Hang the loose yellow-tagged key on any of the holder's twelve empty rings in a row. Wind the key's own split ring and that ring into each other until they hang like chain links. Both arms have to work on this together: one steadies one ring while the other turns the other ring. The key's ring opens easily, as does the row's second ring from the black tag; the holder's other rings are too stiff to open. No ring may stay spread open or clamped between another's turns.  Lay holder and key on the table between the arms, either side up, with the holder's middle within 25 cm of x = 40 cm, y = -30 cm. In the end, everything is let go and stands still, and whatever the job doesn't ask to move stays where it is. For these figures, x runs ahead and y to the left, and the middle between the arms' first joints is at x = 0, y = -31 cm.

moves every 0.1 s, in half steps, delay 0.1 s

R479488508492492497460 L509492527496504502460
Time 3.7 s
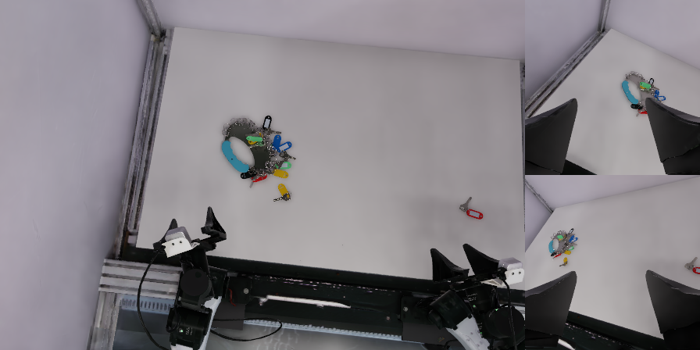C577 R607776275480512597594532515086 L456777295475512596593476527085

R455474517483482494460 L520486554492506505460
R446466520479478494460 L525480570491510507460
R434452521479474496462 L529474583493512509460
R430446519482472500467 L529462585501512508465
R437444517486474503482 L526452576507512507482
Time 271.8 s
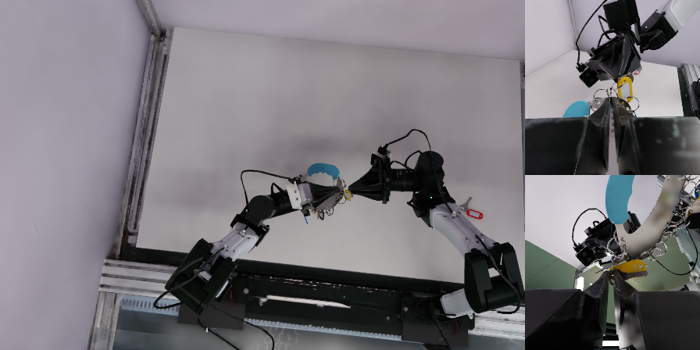C577 R551786312401510506505583444002 L545787310595483527527499404001

hold
hold
hold
R498498502 L504508496
R498496502 L506518495494506505499
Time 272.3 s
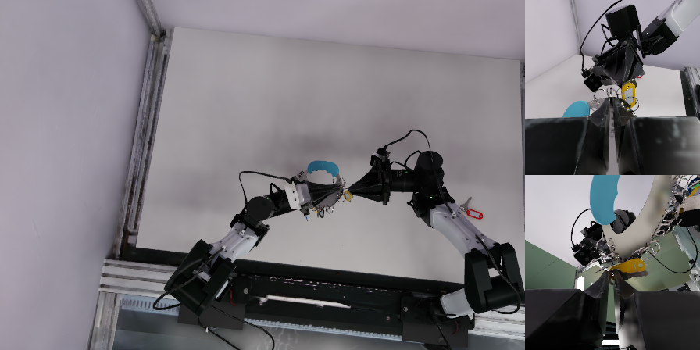C577 R551786312401510505505582444002 L545785311594480528529501404001

R498496502 L506520495492506505499
R498496502 L506518495494504505499
R498496502 L504518498494504505499
R498496504 L504518498494504505499
R498496504 L504518498494504505499
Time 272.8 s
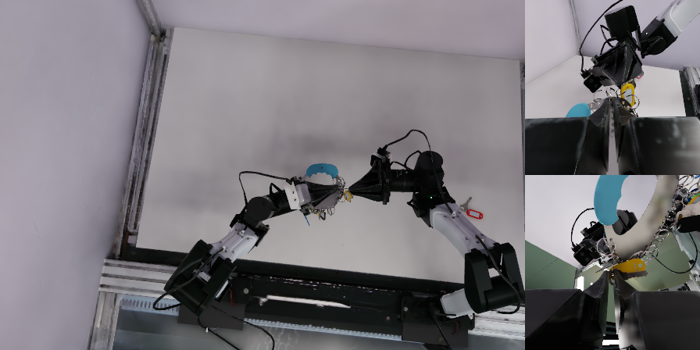C577 R551786312401510505505583444002 L545785311594481527528501404001

R498498504 L504516500494502505499
R498498504 L502512500
R500498504 L502506498
hold
hold
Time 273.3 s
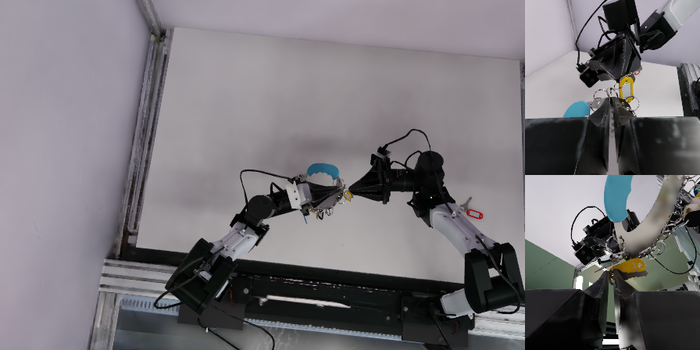C577 R551786312401510505505583445002 L545787310595483526526499404001

hold
hold
hold
hold
hold
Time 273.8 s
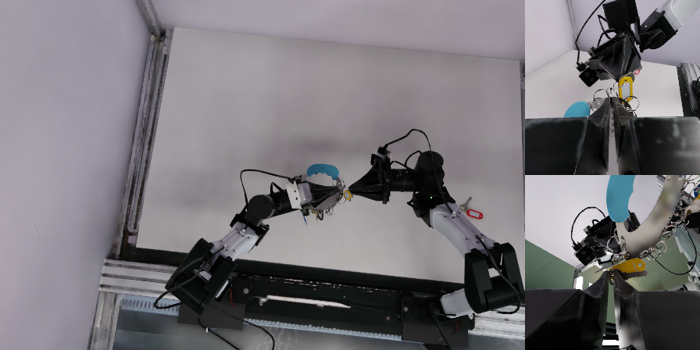C577 R551786312401510506505583445002 L545787310595484526526499404001

L498496502
hold
hold
hold
hold
